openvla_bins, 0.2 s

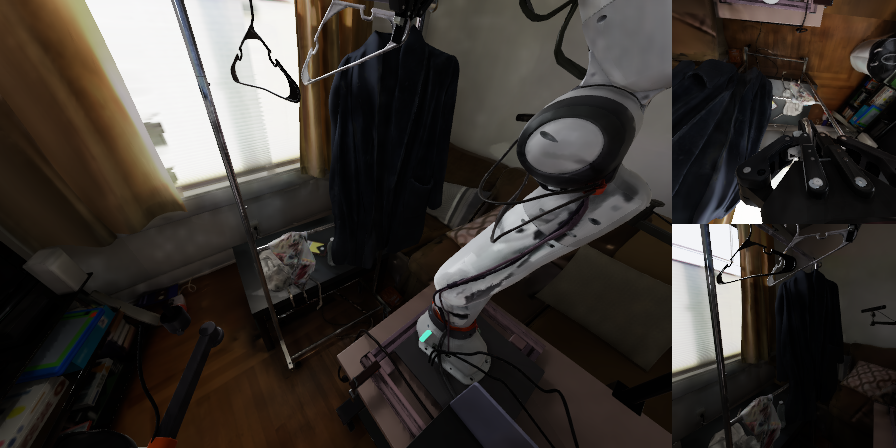R 122 -363 433, -18 67 72, -78 35 -51, 6. Camera 1069, 0 -78 -62

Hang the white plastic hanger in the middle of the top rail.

117 119 139 128 128 128 0
